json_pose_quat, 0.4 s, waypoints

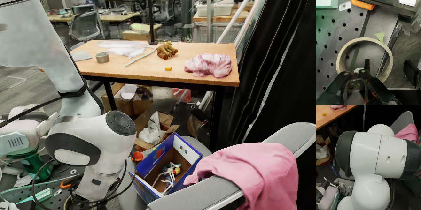R 218 55 -127, -42 13 -90, 87 35 -36, 56. Camera 370 -303 424, 19 80 -57, 96 -28 -7
{"arm": {"position": [0.218, 0.055, -0.127], "rotation": [0.217, -0.565, -0.793, 0.071], "gripper": 0.056}}

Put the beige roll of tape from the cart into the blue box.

{"arm": {"position": [0.221, 0.060, -0.130], "rotation": [0.212, -0.560, -0.799, 0.056]}}
